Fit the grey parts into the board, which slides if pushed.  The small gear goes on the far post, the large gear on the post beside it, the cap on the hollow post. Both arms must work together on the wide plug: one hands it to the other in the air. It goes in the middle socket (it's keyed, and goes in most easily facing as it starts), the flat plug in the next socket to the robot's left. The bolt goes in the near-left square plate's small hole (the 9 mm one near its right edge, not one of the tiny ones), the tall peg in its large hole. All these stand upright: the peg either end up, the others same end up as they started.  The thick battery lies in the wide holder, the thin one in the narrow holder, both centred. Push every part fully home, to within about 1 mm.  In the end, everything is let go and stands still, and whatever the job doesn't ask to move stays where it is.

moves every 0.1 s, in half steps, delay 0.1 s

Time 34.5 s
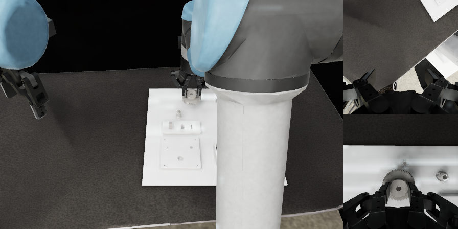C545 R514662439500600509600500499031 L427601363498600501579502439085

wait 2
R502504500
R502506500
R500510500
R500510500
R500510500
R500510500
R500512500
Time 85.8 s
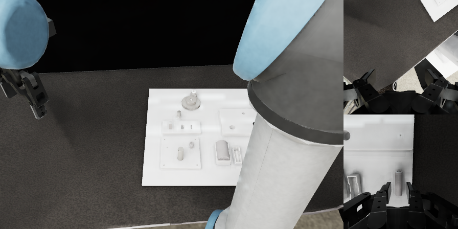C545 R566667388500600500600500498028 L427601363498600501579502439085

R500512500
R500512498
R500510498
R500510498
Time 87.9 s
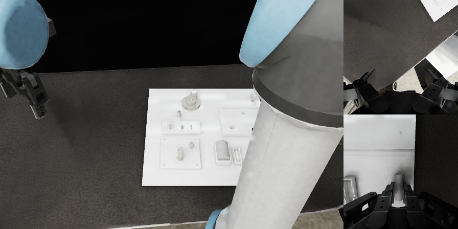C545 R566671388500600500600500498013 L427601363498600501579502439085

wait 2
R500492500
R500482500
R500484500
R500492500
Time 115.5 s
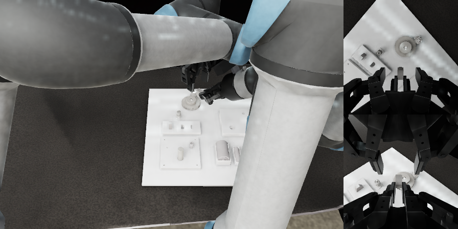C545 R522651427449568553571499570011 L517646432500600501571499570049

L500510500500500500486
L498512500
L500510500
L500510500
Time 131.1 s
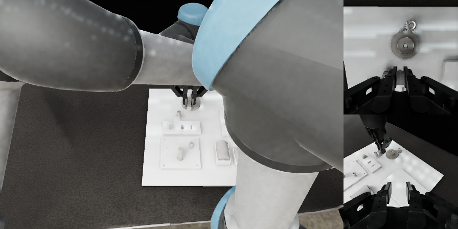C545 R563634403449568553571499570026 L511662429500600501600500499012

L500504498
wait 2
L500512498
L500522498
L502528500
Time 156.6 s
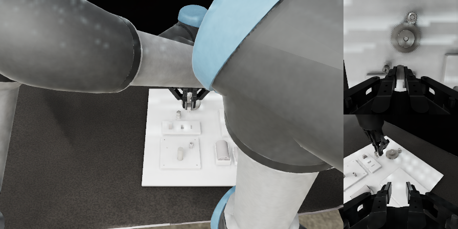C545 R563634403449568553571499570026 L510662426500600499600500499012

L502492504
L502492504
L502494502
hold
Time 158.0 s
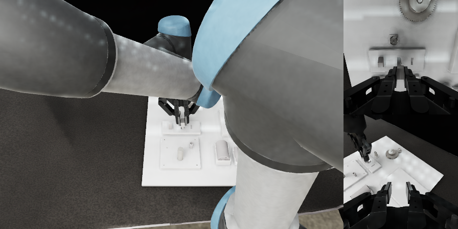C545 R563634403449568553571499570026 L505664411509599489600491500012

hold
L500504502
L500506506
L499508508
L499508508
L502508506
L502508506
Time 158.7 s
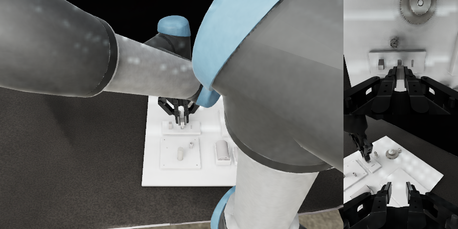C545 R563634403449568553571499570026 L505665413509599489600491500012

L502508506
L500508504
L500510504
L500510502
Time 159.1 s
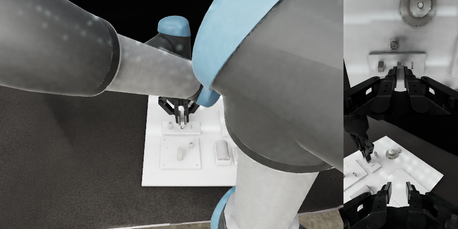C545 R563634403449568553571499570026 L505665413509599489600491500012

L500510502
L500508502
L498508502
L498508502
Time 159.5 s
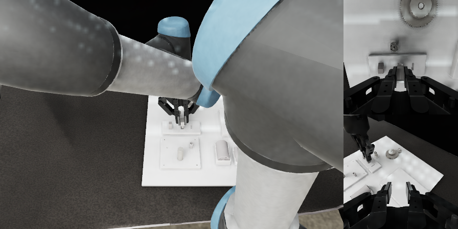C545 R563634403449568553571499570026 L505666414509599489600491500012

L500508502
L500508502
L498506502
L498506504
L498506504
L500504502
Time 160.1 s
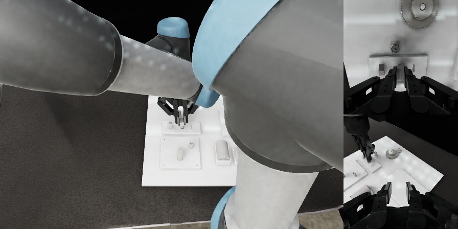C545 R563634403449568553571499570026 L505667414509599489600491500012

L500504502
L500504500504500504490
L500504500509502509490
L500502500508502507490
hold
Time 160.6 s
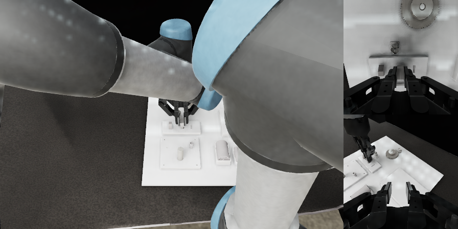C545 R563634403449568553571499570026 L505667414506599491600494499012

hold
hold
hold
L500500500506500502490
L500502498508500507490
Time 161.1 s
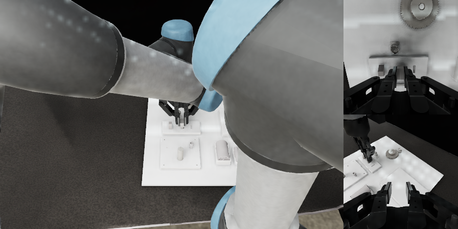C545 R563634403449568553571499570026 L505667414506600492600494499012

L500502498511500509490
L502502496509500509490
L500502498508500505490
L500504498506500502490
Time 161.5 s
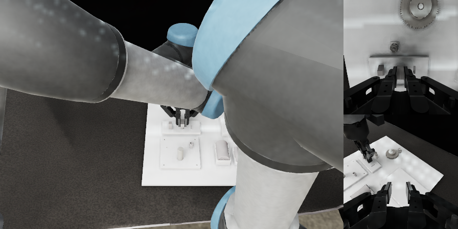C545 R563634403449568553571499570026 L505668414501600498600499499012

L500504498
L500504498
hold
L500504498
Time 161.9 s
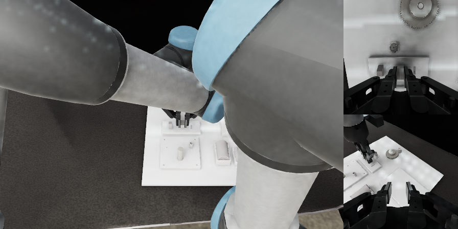C545 R563634403449568553571499570026 L505669414501600500600499499012

L500502498500500502514
L500502498500500502509
L500502498500500500509
L500502498
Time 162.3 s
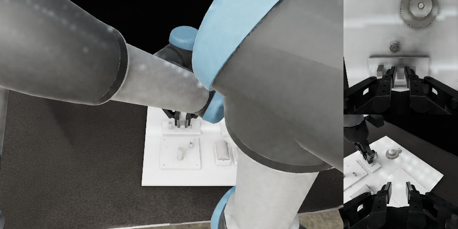C545 R563634403449568553571499570026 L505669414500600500600500499020

L500490498
L500478500
L500472500500500500528
L502474500500500500528
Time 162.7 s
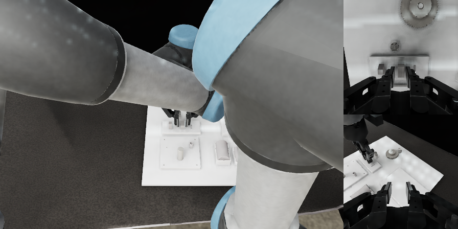C545 R563634403449568553571499570026 L505668414500600500600500499021

L502482500500500500527
L502488502500500500514
L502494502
L502494502
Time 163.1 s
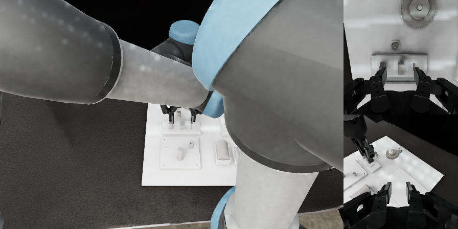C545 R563634403449568553571499570026 L505665414500600500600500499048

L502496500
L502496500
L502496500
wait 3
L510478497
L535422489
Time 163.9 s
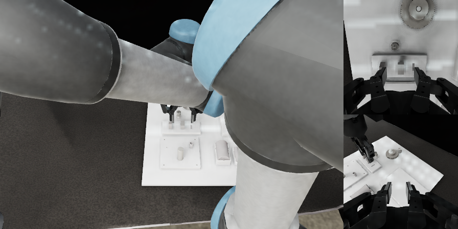C545 R563634403449568553571499570026 L505664414500600500600500499048

L558356472
L568312455
L556316446
L535366457
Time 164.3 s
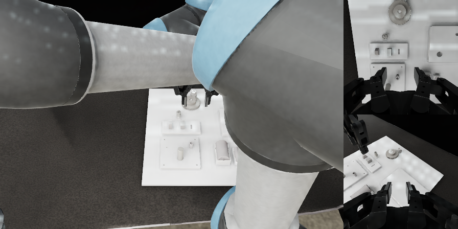C545 R563634403449568553571499570026 L515639408500600500600500499048

L516438477
L504484494
hold
hold
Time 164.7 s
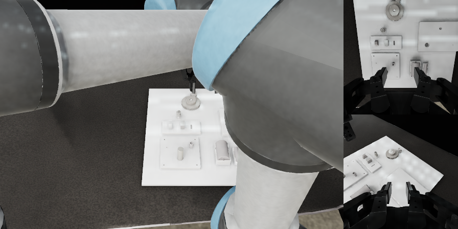C545 R563634403449568553571499570026 L518626404500600500600500499048

hold
hold
hold
hold
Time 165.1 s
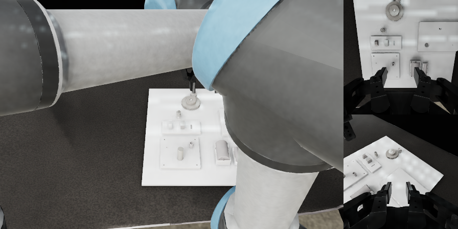C545 R563634403449568553571499570026 L518626404500600500600500499048

hold
hold
hold
hold
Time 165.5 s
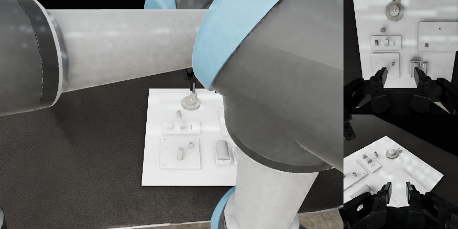C545 R563634403449568553571499570026 L518626404500600500600500499048

hold
hold
hold
hold
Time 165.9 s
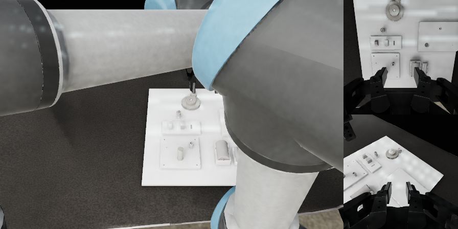C545 R563634403449568553571499570026 L518626404500600500600500499048

done
